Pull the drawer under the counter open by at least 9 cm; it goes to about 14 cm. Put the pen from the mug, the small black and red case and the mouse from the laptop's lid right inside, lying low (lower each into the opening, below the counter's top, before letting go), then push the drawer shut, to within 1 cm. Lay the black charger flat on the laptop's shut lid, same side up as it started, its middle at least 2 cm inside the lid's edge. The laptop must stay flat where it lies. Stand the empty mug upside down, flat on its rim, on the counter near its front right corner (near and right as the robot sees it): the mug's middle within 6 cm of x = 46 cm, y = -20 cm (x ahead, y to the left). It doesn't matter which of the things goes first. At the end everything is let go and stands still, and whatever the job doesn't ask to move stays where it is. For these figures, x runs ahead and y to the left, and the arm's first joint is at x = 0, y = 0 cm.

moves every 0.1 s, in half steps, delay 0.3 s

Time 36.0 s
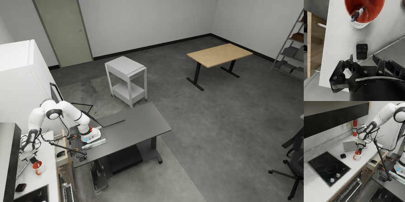C541 R196883467498600501434500425075e280746509

R503500503
hold
hold
hold
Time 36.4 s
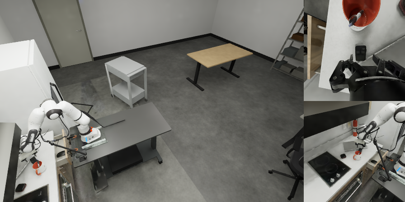C541 R197883465499600500433499426075e280746509

hold
hold
hold
hold
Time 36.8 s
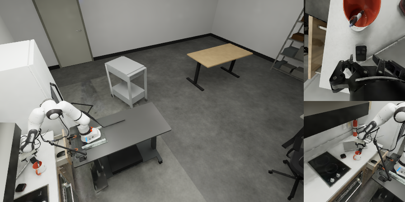C541 R197883465500600500433500426075e280746509

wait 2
R503514501500496500500
R503530503500494500500
R503548503500494500500
R502562499
R496568495
R492568495497496503500
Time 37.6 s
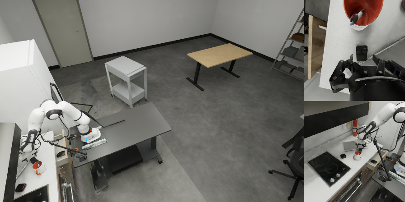C541 R197884466501600501433501426075e279747508

R490552495495496504500
R487534494495496504500
R487516494495496504500
R488504492495498504500
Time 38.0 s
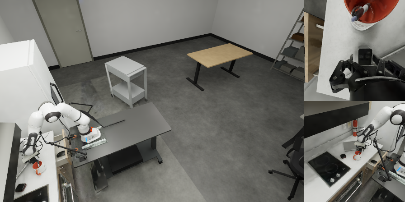C541 R199893466502600502434503425075e277750504

R491500493495498504460
R493500492495498504460
R493500494495498504460
R494500496495498504460
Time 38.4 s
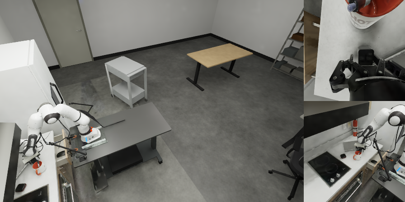C541 R198896466502600502434503425074e275753502

R497500499497498503460
R501500502499498503460
R503502503500498500460
R505502502500500500460
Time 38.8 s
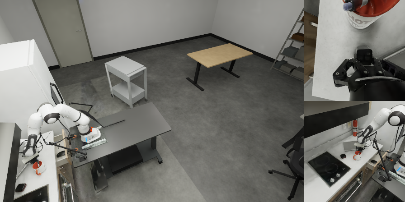C541 R197896465501600501434501425049e274753503

R506502504
R506502504
R506502504
R506502504
R506502504
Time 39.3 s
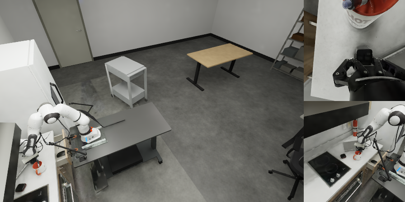C541 R196896465500600500435500424049e274753503

R506502504
R506500504
R506500504
R505476502
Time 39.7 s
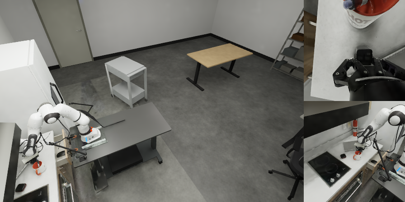C541 R196896465500600500435500424049e274752503

R505450502
R493426503
R480402503
R440410512
R407426520
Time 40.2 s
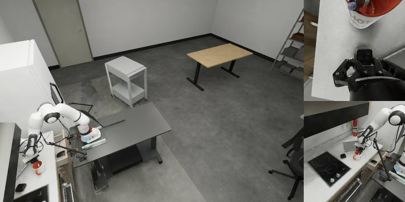C541 R197896466500600500435500424049e275752504

R377448525
R359464528
R358480526506498500490
R363490518506496500490
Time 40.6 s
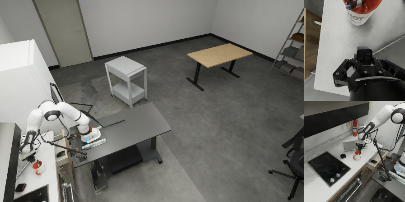C541 R191886468500600498434498425049e275749508

R401504504506496498490
R436512490
R463514482
R477512479
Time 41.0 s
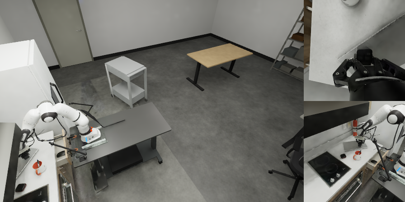C541 R174884474499600499434498425049e268753508

R480506480
R478502483
R475500486
R475500486
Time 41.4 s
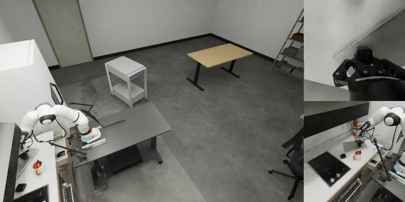C541 R170888474500600500434500425049e264758506

R473500487
R473500487
R473500487
R473502487
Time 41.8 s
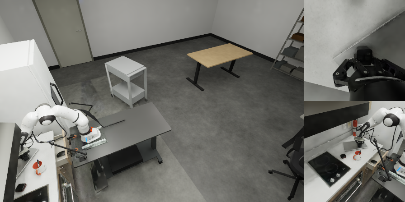C541 R171891474501600501434501425049e263759505

R473502487
R473502487
R475502486
R475502486
R479502489
R481500490
R486500492
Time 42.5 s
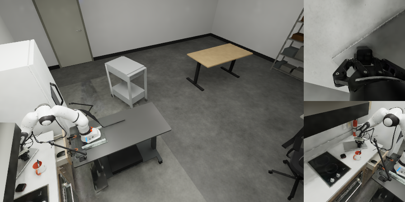C541 R170891474501600500434501425049e263760505

R492500497
hold
hold
hold
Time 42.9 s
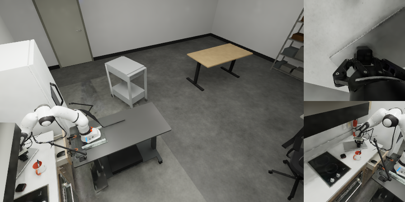C541 R168891473500600500435500424049e262761505

hold
hold
hold
hold
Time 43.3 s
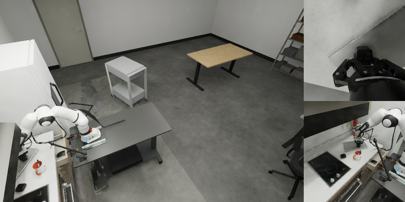C541 R167891472500600500435500424049e262761504

R503500501500500500526
R503500501500500500526
R503498501500500500526
R501492502500500500520
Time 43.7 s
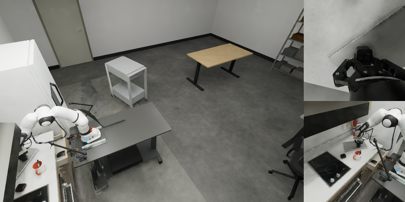C541 R167891472500600500435500424049e261761504

R499454498499500503512
R499418498
R503390492
R510372488
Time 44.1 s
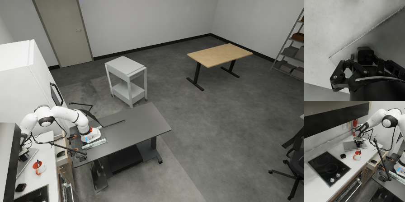C541 R167892473501600501435501424072e261762504

R532376454503500501507
R551390425503502501507
R552416423504504500506
R545440434
